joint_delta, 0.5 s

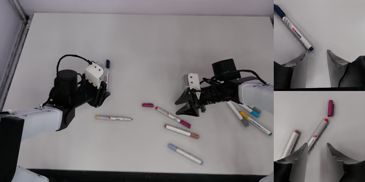R joints 14 103 53 -19 -61 -65, 294 -96 61, -5 89 -44, 100 5 -1, 32. L joints -12 92 31 28 24 14, 358 171 49, 67 -55 -49, -63 -78 2, 30. Camera -21 40 780, 46 1 -89, 3 -100 0

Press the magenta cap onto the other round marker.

R539525511576517573501 L565482543258790791499
